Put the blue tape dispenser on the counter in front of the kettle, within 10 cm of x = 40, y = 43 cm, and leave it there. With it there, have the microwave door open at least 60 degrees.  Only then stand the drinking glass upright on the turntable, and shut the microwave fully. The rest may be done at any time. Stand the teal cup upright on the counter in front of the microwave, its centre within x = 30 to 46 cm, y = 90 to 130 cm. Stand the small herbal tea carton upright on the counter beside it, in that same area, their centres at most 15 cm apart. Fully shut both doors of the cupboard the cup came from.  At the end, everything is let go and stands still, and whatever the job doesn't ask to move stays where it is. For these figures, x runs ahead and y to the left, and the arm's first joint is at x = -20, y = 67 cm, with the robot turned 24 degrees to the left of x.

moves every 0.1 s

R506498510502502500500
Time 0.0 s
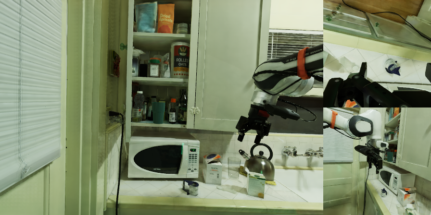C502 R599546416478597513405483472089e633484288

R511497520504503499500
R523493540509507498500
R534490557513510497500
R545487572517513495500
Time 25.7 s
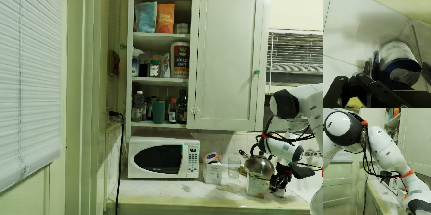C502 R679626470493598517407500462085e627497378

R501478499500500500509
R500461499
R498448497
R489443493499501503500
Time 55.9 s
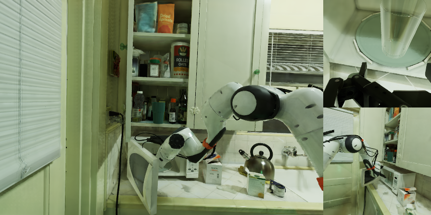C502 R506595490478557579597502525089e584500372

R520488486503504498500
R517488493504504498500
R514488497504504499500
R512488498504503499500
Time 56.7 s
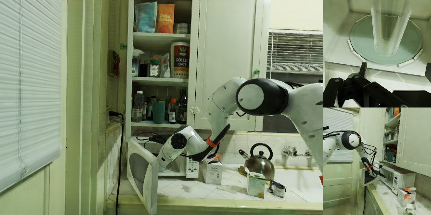C502 R510592487481555582597500522089e585496368

R502499499
R500502500
R499503501
R498503502
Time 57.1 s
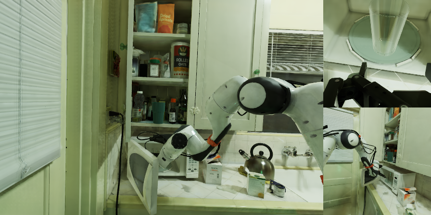C502 R511592487482555582598500522089e586495367

R498502502
R498502502
R497502502
R497502502
R498502502
R498502502
R498502502
R497501502
R497500503
R498499502
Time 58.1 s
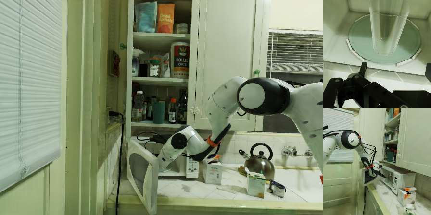C502 R511592487482555582598500522089e586496368

R498500501
hold
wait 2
R506500489499499499500
R513501479499499498500
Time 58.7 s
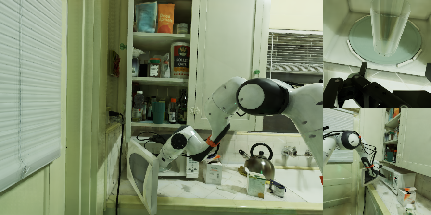C502 R510592487482554582598500522089e585496368

R526503457498498495487
R539502437497497493487
R548499416496497490478
R553496403497497489488
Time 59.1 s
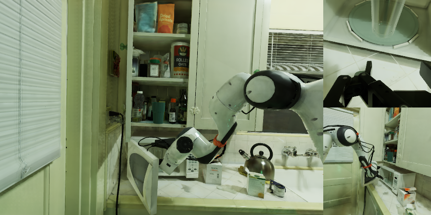C502 R516597474482559579596494527071e589490361

R549494393499497488477
R544494389500497487487
R532495389502498487476
R522496392504499488485
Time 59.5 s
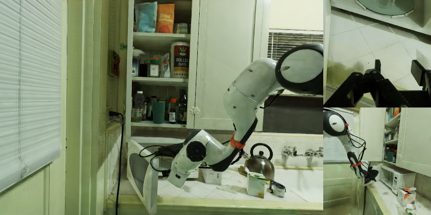C502 R523598445484561577594486531048e596481346

R507497397506500490476
R496498402507501492484
R482497410508503495474
R472497418509505497481
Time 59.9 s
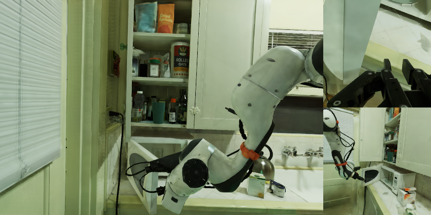C502 R518598420487558580593479530025e599477334

R461497431510508501478
R454498442510510504489
R451502459508512507487
R448505472506514508500
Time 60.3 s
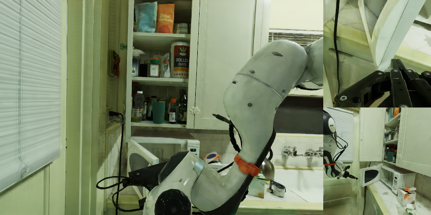C502 R501595398490547588596481522002e591479331

R453508489504515509500
R457508499503516510500
R466508510502516511500
R473507517501516511500
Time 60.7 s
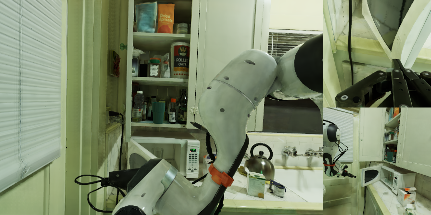C502 R487595396495542591599492509000e579485335

R482505529500514509500
R489504539499512507500
R497504545499509504500
R502504547499506502500
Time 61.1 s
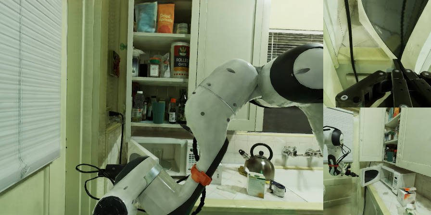C502 R483595407501541591600500499000e573489339

R508504539499503500500
R511505531
R516504521
R518503514
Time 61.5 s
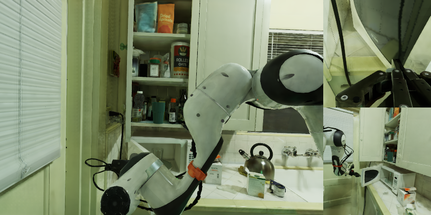C502 R485595416503541591600501496000e573490343

R528503513
R539502514
R557500521499497500500
R572497528500496500500
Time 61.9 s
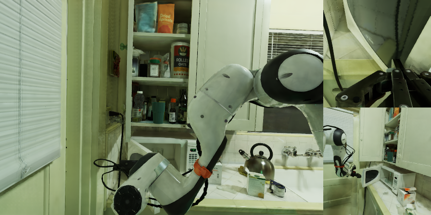C502 R490597421503541591600500497000e575489344

R582495535501495500500
R587494539500495500500
R585494542500496500500
R581495544500496500500
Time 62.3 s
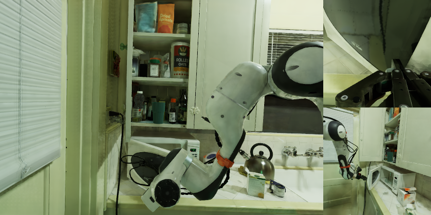C502 R513597437498538593600500502000e586484345

R574495547500496500500
R568497550500496500500
R560498555499497501500
R554499559499497501500
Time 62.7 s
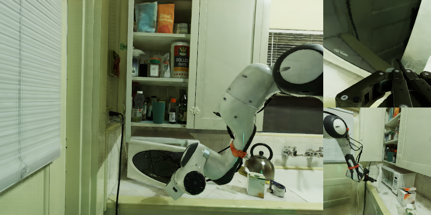C502 R531596455494535593600499506000e592483348

R545499563499497501500
R537500567500497500500
R527504565
R520507561499498500500
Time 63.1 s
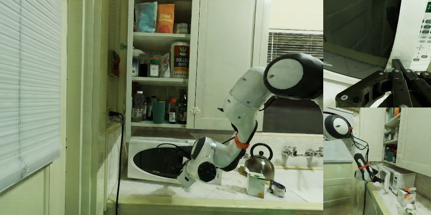C502 R543593474492533594600499509000e595484354

R512509549
R508510540498498501500
R505508531
R506506529
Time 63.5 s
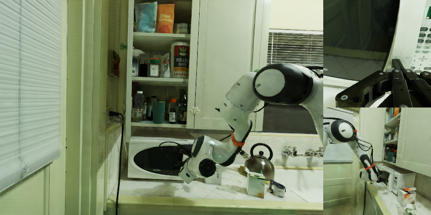C502 R545594484490533594599500511000e593488360

R507505524
R506505519498499500500
R505506513
R504505509
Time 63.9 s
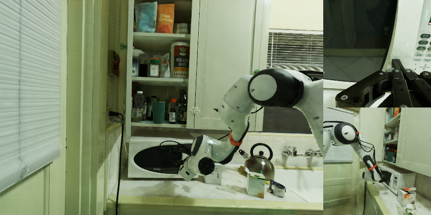C502 R545595490490532594599499511000e592490363

R504505507
R504504507
R505503507
R505503507
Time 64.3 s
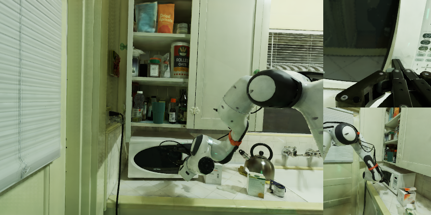C502 R545595491489533594599499512000e592490364

R506502507
R506502507
R506502507
R506502507
R506502507
R506502507
R506502496
R505501485
R503498473
R501494462
R496481457501501501514
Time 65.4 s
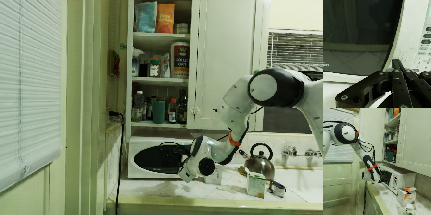C502 R543596486488535593599499513002e592489362

R495469457502502501510
R490452460503502501518
R486440463504502500508
R481426467504502500519
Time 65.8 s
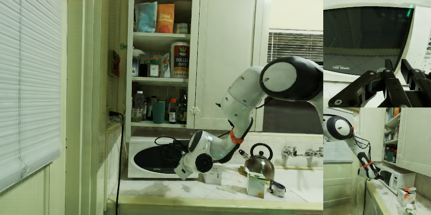C502 R537588479487532594599502513021e594485355

R477418470504501500511
R474414473504501499521
R472414475503500499512
R470417479503499500525
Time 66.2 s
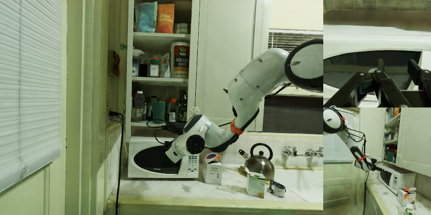C502 R525559473487525596599503513043e600479343

R468420483503499500515
R470430489502498501531
R471438493502498501522
R475451500501499500528
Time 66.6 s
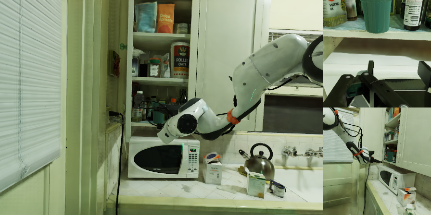C502 R514537470484520597599505515073e603477338

R478461506501500499519
R481470515499501497514
R482476524498503495509
R484486535497503495500
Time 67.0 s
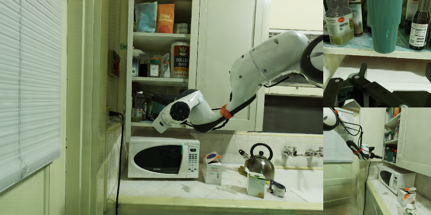C502 R509525473486518597599504514089e601478339

R485493543497503495500
R489501548497503496500
R492506550497503497500
R495508543498502498500
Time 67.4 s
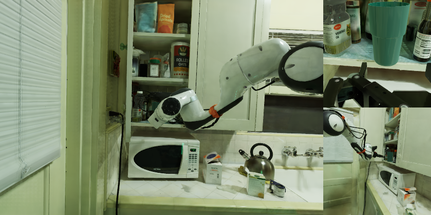C502 R506523485490518598599501510089e595481347

R495507535498501498500
R496506523497500499500
R497503514497499499500
R499502507497499499500
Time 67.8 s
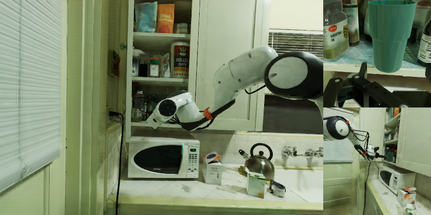C502 R504525491491518598600501509089e592484352

R501501504497499499500
R502502502497499499500
R502503502497499499500
R503503502
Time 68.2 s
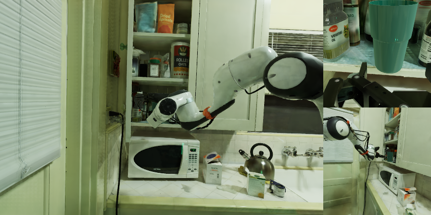C502 R504525492490520598600501510089e592484352

R502502502
hold
hold
hold
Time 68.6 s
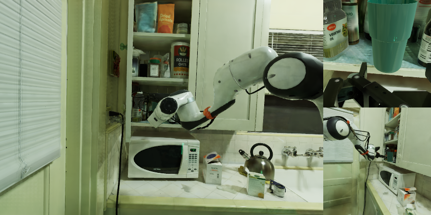C502 R505525492490521597600500510089e592484353

hold
R498503512
R496504524500498500500
R494507541
R493509554500497500500
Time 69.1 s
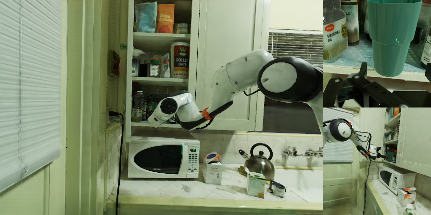C502 R505526498489521597599500511089e590487356

R492509557500497500500
R489508555501497500500
R488505545501497500500
R488502536
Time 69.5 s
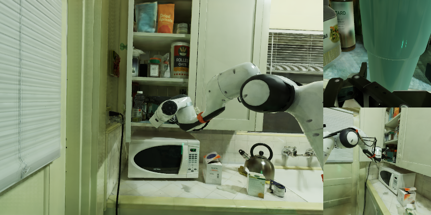C502 R504529512487522597599500514089e587494366

R490500523
R492498513
R494498507
R496498503
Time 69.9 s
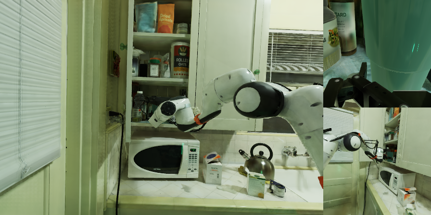C502 R502529517486521597599500515089e585498370

R497498502501500500460
R498499501500500500460
R499500500500500500460
R499501500500500500460
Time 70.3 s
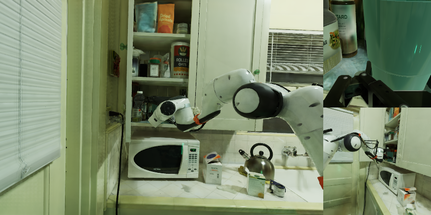C502 R501528517486521597599500515075e585499371

R500501500500500500460
R500501500500500500460
R500495498500500500460
R500489496
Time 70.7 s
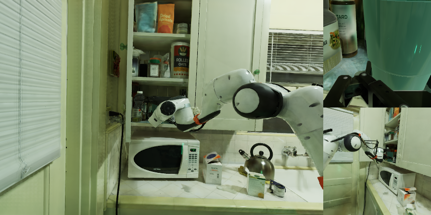C502 R501528517486521597599500515075e585499371

R501485495
R502482495
R503485495
R505488495
